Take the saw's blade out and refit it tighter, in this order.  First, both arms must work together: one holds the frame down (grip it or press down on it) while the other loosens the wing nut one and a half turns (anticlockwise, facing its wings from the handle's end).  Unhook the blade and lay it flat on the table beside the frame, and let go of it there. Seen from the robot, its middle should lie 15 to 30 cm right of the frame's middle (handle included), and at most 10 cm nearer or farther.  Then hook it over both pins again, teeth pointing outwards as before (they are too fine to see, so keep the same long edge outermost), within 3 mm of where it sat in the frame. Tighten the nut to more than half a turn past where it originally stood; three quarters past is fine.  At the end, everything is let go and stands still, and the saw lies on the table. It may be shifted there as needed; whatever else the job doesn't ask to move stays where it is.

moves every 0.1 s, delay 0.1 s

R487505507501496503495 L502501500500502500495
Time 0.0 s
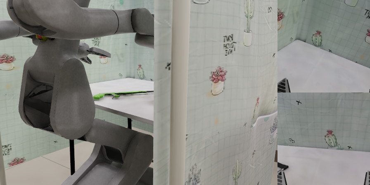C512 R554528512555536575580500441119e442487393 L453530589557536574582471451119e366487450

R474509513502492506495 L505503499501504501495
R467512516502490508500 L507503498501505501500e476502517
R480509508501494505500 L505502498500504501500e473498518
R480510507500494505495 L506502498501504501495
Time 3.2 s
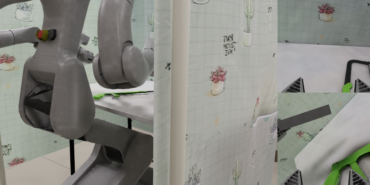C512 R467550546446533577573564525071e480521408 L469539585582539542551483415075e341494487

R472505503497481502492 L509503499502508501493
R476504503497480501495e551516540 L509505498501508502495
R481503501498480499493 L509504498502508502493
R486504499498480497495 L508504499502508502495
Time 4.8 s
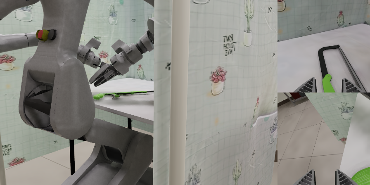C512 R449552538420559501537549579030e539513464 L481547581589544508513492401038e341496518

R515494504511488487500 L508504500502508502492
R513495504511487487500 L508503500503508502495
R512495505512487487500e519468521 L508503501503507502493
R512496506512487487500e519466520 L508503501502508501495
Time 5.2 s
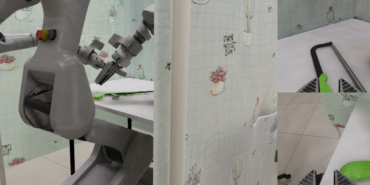C512 R456551538434575497529529591026e548501472 L485549580589546498501495400028e343495528

R515496508512487487500 L508504500502508501492
R515497509512488487500 L508504502503508502495
R512497508511487487500 L508503501503508502493
R511498508509486487500e507465524 L508502502503508501495
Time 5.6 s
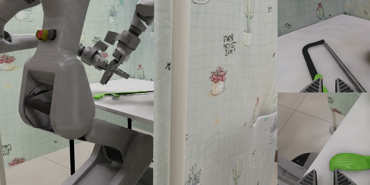C512 R461552540449586499516511598026e553489480 L488552579587548489490496401018e347495537

R511498510508486486500e504460528 L508503501502507501493
R513497513508486486500 L508503502502507502495
R513498514507486485500 L508503502502508502495
R512499512506486485500 L508502503503508501500
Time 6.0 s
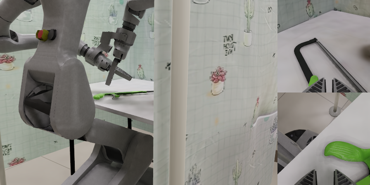C512 R466553541465594499501501600026e554478488 L491554578585550482481497402010e350494544

R510499512504487486500e488459530 L508501504503507501493
R508499510503489488500e487461527 L507500503502506501495
R507497512503491490500 L505500503502505501500
R502498506502495495500 L503500503502503500500
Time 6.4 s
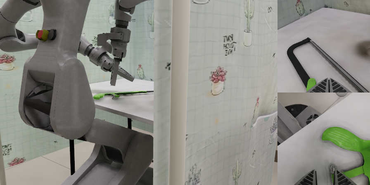C512 R471554545484599499485498599026e550464500 L494555577581552474471498404000e355494551

R502499504501495496500 L501499503
R504500504501495494500e491479511
R504500505501495494500e488475513
R503499507501494494500
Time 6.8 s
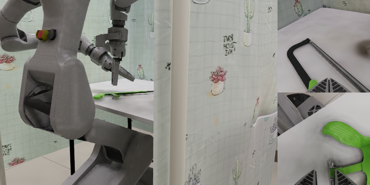C512 R473554546492600499478499598026e546458504 L494555578581552473469500405000e356493552

R503499506501494494500
R502500503500495495500
R501500502500497498500 Le498495502
Re499493501 Le498495502
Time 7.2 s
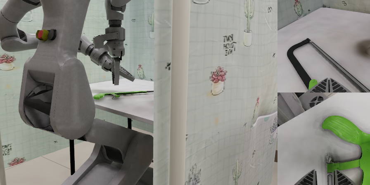C512 R474554548500600500472500596026e542452508 L494555578581553473468500405000e356493553

Re500493501
hold
hold
hold
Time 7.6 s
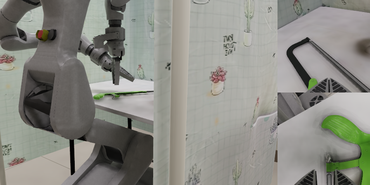C512 R474554548500600500472500596026e542451508 L494555578580553473468500405000e356492553

hold
hold
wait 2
R497505501 L500510500500499500500
R493510502 L501520500500498500500
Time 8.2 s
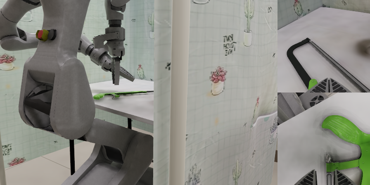C512 R474554549500600500471500596026e541451509 L494555578581553473468500405000e356493553

R490513501500499500500 L501525500
R491513501 L501524501500498500500
R494509501 L501514502
R494509502500499500500e494501504 L501509501
